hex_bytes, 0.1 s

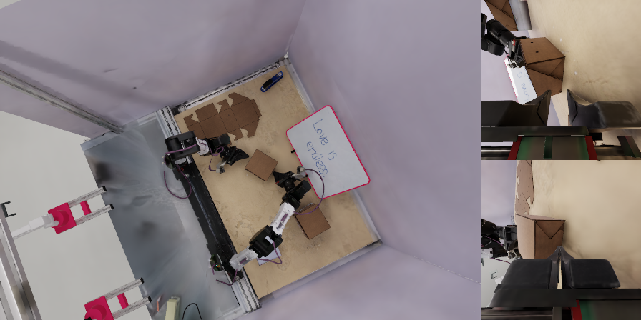R 195 1457 62, -31 52 80, 64 73 -23, 0. L 25 1457 151, 76 44 -48, -39 90 19, 37. Camera 1490, 0 100 9, 100 0 0

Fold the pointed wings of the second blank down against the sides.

7FF7F9800800800800FFF7FE7E682D800800800932
